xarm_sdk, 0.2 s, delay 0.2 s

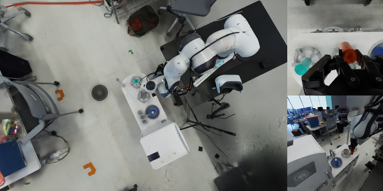R 550 32 159, -7 1 -100, -3 100 1, 33. Camera 683 155 1511, -3 -8 -100, -92 40 0
arm.set_servo_cartesian([550.5, 32.1, 158.6, 179.5, -4.2, -178.4])
arm.set_gripper_position(326)

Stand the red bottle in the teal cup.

arm.set_servo_cartesian([584.7, -22.8, 166.0, 180.0, -5.3, -177.6])
arm.set_gripper_position(0)
